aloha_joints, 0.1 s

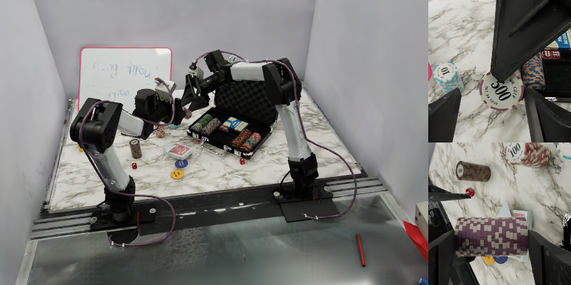R joints 30 118 96 -22 -43 22, 383 51 160, 13 86 -49, 49 -49 -72, 66. L joints -27 78 31 40 13 2, 347 90 165, 76 -64 -14, -64 -77 0, 61. Camera -797 143 928, 77 -13 -63, -17 -99 0
[-0.468, 1.356, 0.534, 0.693, 0.234, 0.027, 0.71, 0.516, 2.061, 1.675, -0.380, -0.757, 0.382, 0.77]

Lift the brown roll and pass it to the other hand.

[-0.414, 1.207, 0.510, 0.413, 0.234, 0.027, 0.72, 0.486, 2.068, 1.730, -0.438, -0.749, 0.325, 0.30]
